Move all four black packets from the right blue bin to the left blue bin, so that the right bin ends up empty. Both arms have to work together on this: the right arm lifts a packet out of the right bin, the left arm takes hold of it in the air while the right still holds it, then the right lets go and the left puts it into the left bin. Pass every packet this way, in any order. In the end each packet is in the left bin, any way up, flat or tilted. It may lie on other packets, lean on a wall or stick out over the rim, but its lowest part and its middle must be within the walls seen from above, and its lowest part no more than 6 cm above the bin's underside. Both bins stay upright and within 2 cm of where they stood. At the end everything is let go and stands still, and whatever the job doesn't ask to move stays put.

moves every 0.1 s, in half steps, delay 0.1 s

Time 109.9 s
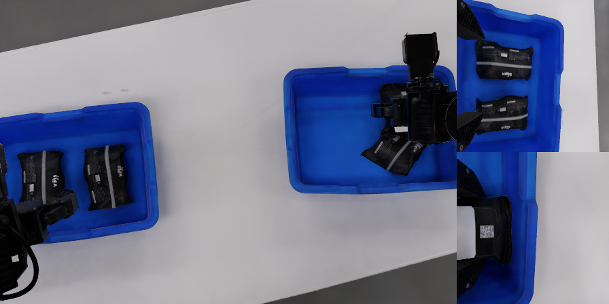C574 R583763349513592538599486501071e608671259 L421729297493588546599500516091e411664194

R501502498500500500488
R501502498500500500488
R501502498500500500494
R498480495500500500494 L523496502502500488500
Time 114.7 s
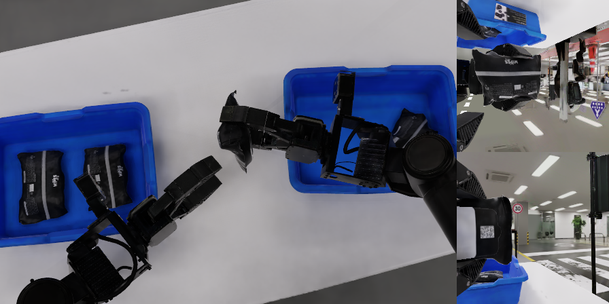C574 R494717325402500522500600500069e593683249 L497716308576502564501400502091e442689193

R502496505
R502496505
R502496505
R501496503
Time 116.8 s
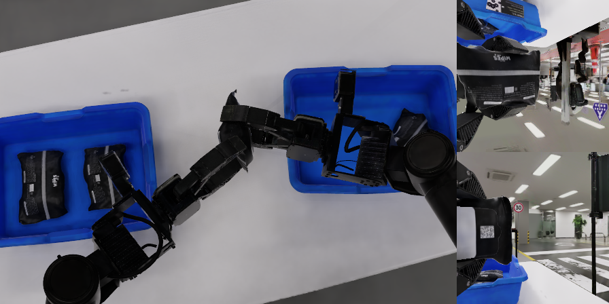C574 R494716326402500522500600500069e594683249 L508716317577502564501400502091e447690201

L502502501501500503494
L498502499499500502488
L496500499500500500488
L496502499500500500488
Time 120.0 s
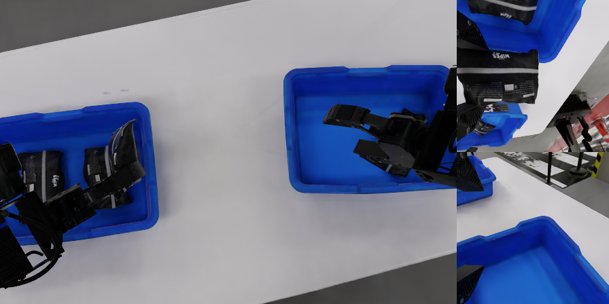C574 R546728325443574535567567468092e621680230 L456728307554564555570430513066e418672196

R569516505492510471500 L437506497497504525500
R568516503492510471500 L436508494495502524500
R569514505494510472500 L436508494494502526500
R566516506494508472500 L436508494496504526500
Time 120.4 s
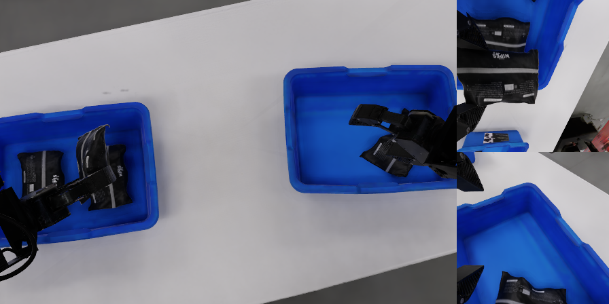C574 R560731325462586534577550459092e623678231 L442730306541575552582445514066e414667197

R568518507494508472500 L438508495496504526500
R565522508492510471500 L436510492495502524500
R566528506490512470500 L436510492495502524500
R552538505491512469494 L436510494495502524500
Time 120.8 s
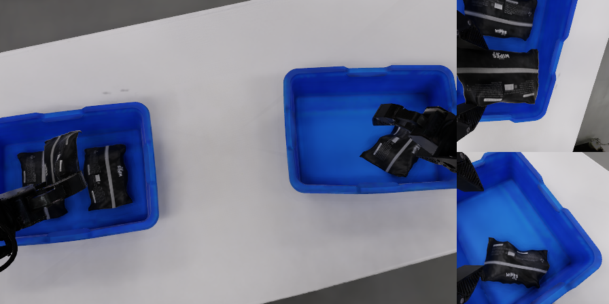C574 R573736326483594530582530452092e624677233 L427733304527583548591462515066e412663199

R543544504492512467494 L438510495496504522500
R519554501491510469494e476504534 L440516494497504525500
R507560503491510469500e466506538 L440522494496502526500
R502548501492506476500 L461534496495504528500
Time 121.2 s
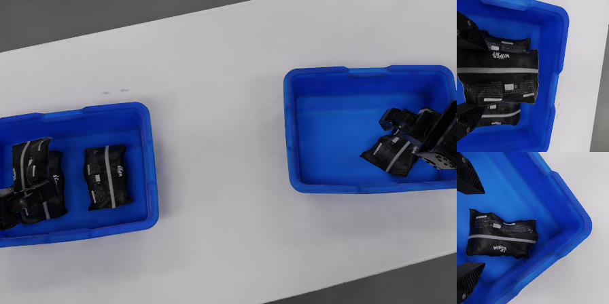C574 R580747326509597524582507443086e620678238 L414738303511588545597481514066e410661200

R497534503495504485500 L475542499494504532500
R502518505498504493500 L500528500495504518500
R501510503 L516524504498502506500
R506506502500502496500e506490511 L505528504500502506500
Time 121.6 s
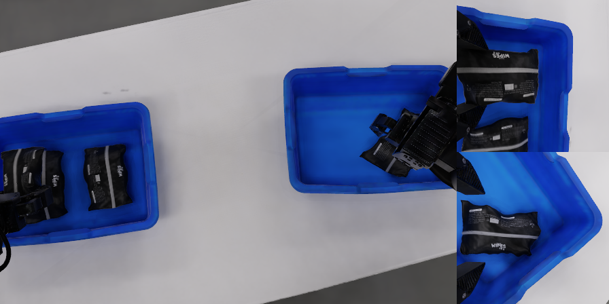C574 R579751326515597522581501442086e616679241 L409744302497591542599497514066e412663202

R504506501e508488514 L510534502499502504500
R506504502 L509528499499502504500
R507504503 L508516501
R507506503499502497500 L506514500
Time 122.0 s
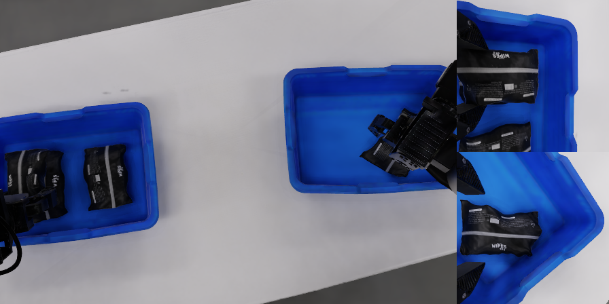C574 R579752326516596521581500442086e616678242 L410749303494591542599501513066e413665202

R507508503500502496500 L504514500
R505508504 L507514498
R504510501e506490513 L509514499
R505510504e508488514 L508514501
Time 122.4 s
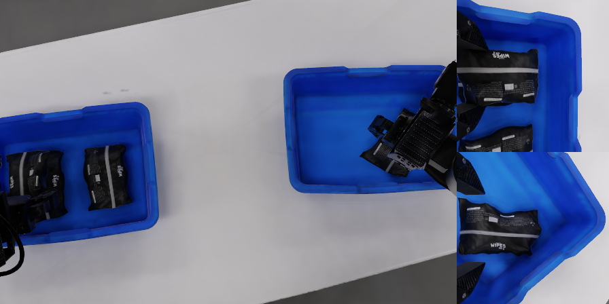C574 R578754326517596521581499441086e616678243 L409752303494591542599501513066e414665203

R509510504 L508512501
R507512503 L506512500
R507508503 L506506500
R506504502 L506502500
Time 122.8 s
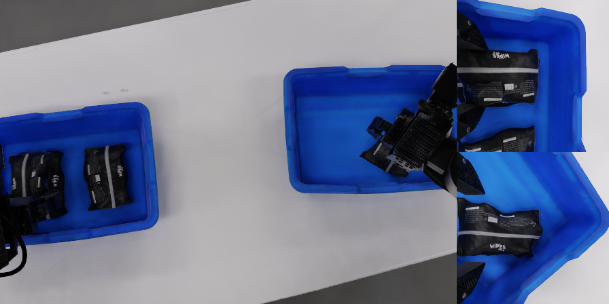C574 R579755326517596521581498441086e616677244 L410754302494591542599501513066e414666203

R503500503 L508500501
R503500503 L508500501
R503500503 L506500502
R504502501 L506500502
R504502501 L506500502
hold
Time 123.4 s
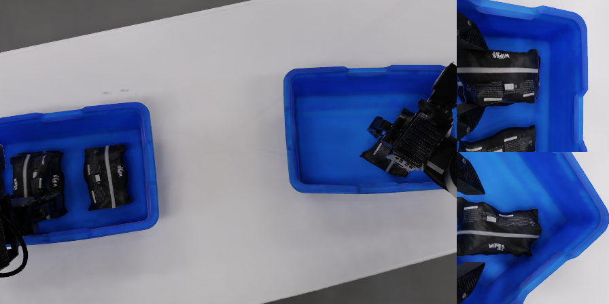C574 R579755326518596521581498441086e616677244 L410754302495591542599500512066e415666203

hold
hold
hold
R501514498499508497500 L500500500500500500518
R501526496501514496500 L500498500500500500518
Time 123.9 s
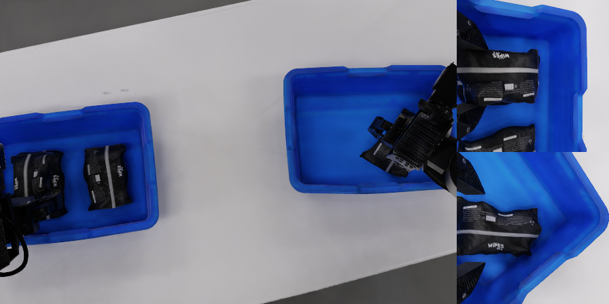C574 R580756327519596521579497439086e616677244 L410754303495591542599500512069e414666203

R497528492501508498500 L501480498500500500514
R498524493 L503460499500500500505
R502516494 L502440494502498501500
R501512496 L509432488
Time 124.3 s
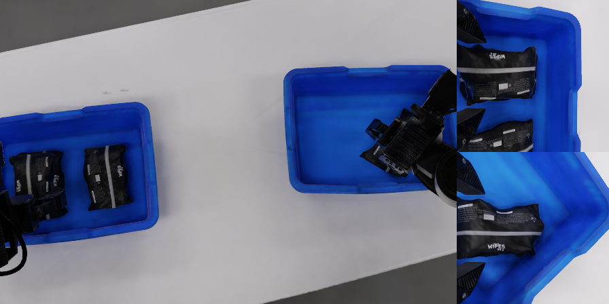C574 R580760326521596521577497436086e613679244 L412747302495591542599499513083e413665202

R501508498e505494508 L507448488504498501500
R501508498e505492508 L511456487504498501508
R504504501 L516462481504498501508
R504506500 L515462482504498501506
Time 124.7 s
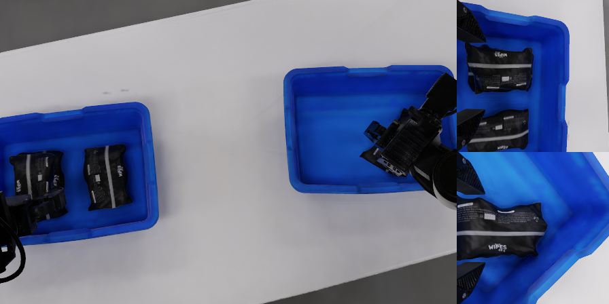C574 R579762326521596520577497436086e614678244 L415737300494589544599499514089e412664197

R503506499 L511472483
R503504499 L509478488502500501500
R502504501 L506482490
R500504500 L504486491501498503500
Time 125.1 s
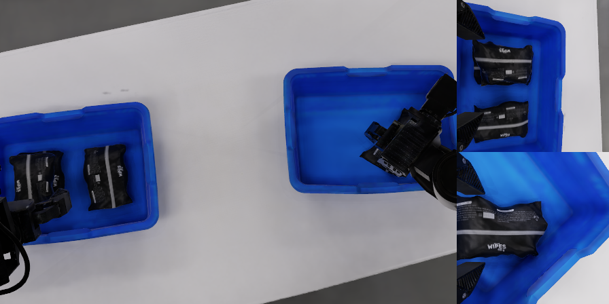C574 R580763326521596520577497436086e614678244 L418732298494589546599499515091e411663194

R500504500 L503486493
R500504500e505492508 L505488493
Re507492509 L502490494
R504504500 L500496494
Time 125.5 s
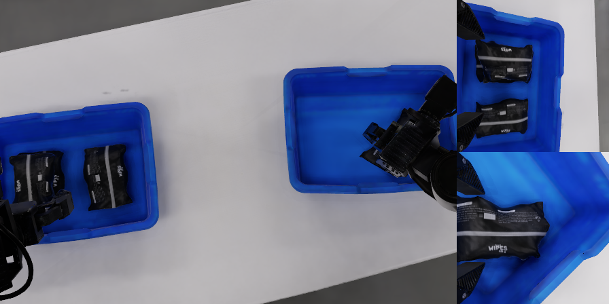C574 R579764326521596520577497436086e614678245 L419729297493588546599500516091e411663193

R502508501 L498498495
R503508499498500499494 L497500497
R500504500500500500494 L496500499
R500500500500500500488 L496500499
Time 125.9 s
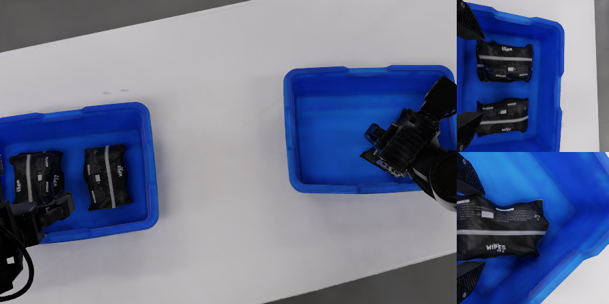C574 R580765326521596520577497436082e614677246 L420729297493588546599500516091e411663193

R501500498500500500488 L497500497
R499500497500500500488 L496500499
R501500498500500500488
R501502498498500499488
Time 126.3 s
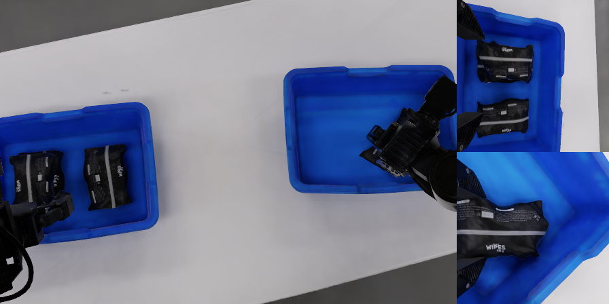C574 R580765326521596521577497436070e614677246 L419729296493589546599500516091e411663193

R501502496498500499488
R501502498500500500488
R501502498500500500488
R501502498500500500494
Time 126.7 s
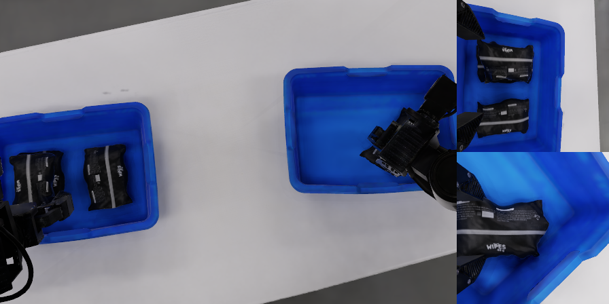C574 R580765326521596520577497436066e614677246 L419729296492589546599500516091e411663193

R501502498500500500494
R492484503500500500494 L521496506502500488500
R484464507500500500504 L542494512505500476500
R482440512504496512500 L553494518506500468500
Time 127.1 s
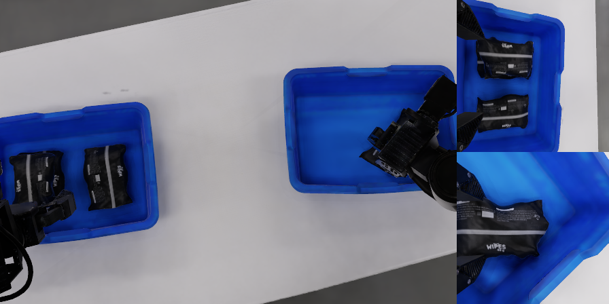C574 R579763325522596519577495436066e616676245 L423728298500588547599492515091e411664193

R486424518508492523500 L559494519505500465500
R503420514510490525500 L557492520504498467500
R502422507510488530500 L556492522504500467500
R509448505508492518500 L535494516504500480500
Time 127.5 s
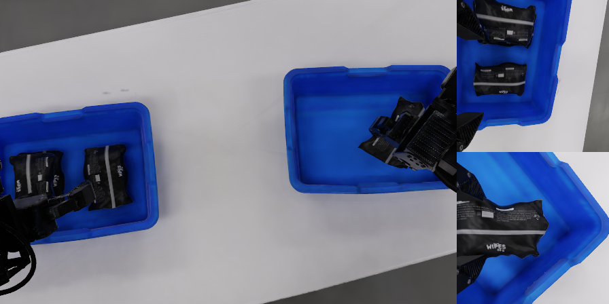C574 R575748327500597525580515442066e624672243 L435727301521584550594468514091e413666194

R503454503508492518500 L535494516504500478500
R481444499508488529500 L553490518505500470500
R478440502512488530500 L559492521505498465500
R468448498511486532500 L560490523505500465500
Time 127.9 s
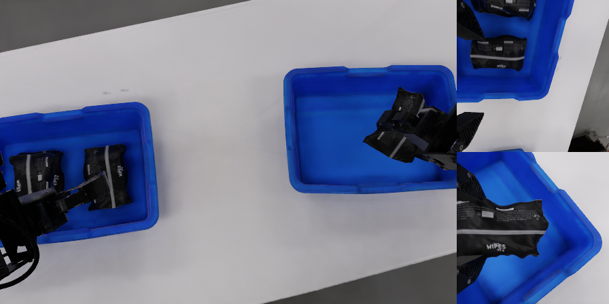C574 R572738327480593530580533450066e633666239 L444726304537577552586451512091e415668195

R452462490507486531500e524480488 L558492522503500465500
R451468494509488527500 L560490521505500465500
R439476491509488527500 L561492519505500465500
R439480491509488527500 L559494519502500467500
